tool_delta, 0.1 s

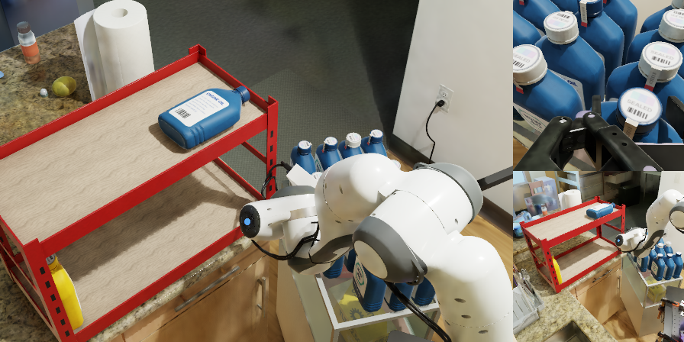R 194 1247 1055, 61 58 54, 65 2 -76, 64. Camera 1315, 0 72 70, 100 0 0

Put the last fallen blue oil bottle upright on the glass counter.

R518500487500500500499
